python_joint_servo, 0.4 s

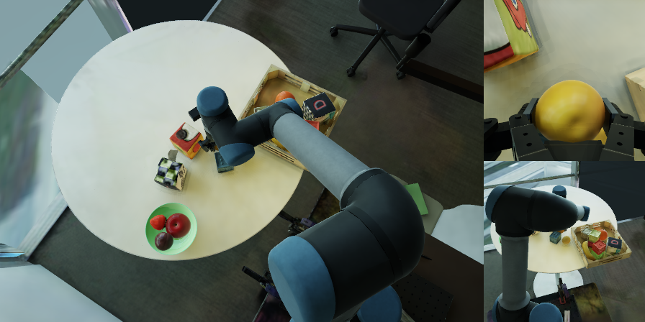R joints -212 -64 101 -127 -90 -9, 579 -198 55, -1 0 -100, -38 -92 0, 55. Camera 351 57 983, 14 -24 -96, -86 -51 1
arm.servo_j([-3.691, -1.109, 1.768, -2.221, -1.571, -0.160])
arm.gripper.move(0.055)

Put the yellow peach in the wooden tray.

arm.servo_j([-3.692, -1.158, 1.736, -2.148, -1.571, -0.160])
arm.gripper.move(0.015)
